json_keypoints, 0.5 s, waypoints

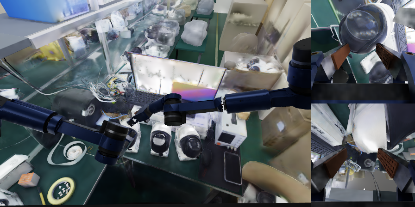R 528 116 194, 35 57 -75, -85 52 0, 63. L 411 124 154, 62 -2 -79, 65 -55 52, 57. Base. Camera 22 -2 803, 71 -1 -70, -1 -100 0
{"right": {"points": [485.9, 48.0, 283.0, 563.1, 94.5, 193.5, 492.1, 137.9, 193.5]}, "left": {"points": [337.2, 125.8, 248.0, 436.5, 102.4, 173.9, 386.0, 144.8, 133.3]}, "base": [0.0, 0.0, 0.000]}

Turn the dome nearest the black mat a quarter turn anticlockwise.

{"right": {"points": [485.9, 47.7, 282.8, 562.5, 94.6, 193.3, 492.5, 137.3, 193.2]}, "left": {"points": [333.8, 135.9, 245.9, 437.2, 114.9, 177.9, 387.5, 145.8, 132.9]}}
